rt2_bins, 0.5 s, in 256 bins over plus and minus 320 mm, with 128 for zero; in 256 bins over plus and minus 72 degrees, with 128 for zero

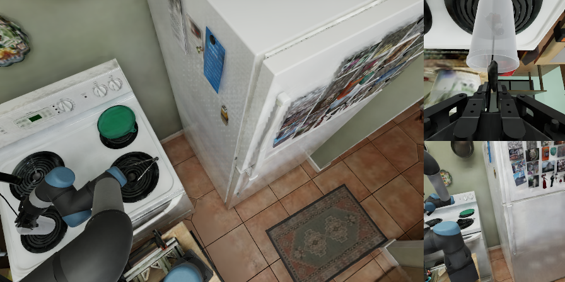R -260 579 178, -81 25 -53, -30 -96 1, 10. Camera 152 13 1058, 30 28 -91, 67 -74 0

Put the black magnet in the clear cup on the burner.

0 126 129 120 128 128 128 254
